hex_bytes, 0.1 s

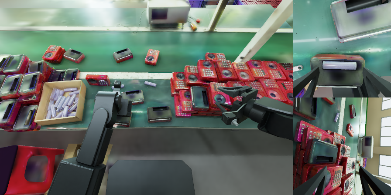R 261 399 235, -48 50 72, -10 -85 52, 57. L -123 538 242, 2 98 22, 100 -1 -7, 77. Base. Camera 597, 0 86 50, 100 0 0

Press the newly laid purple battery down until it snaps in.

80D7F37F480580B7EE6C17F97FC8078037EF7F937E800800800
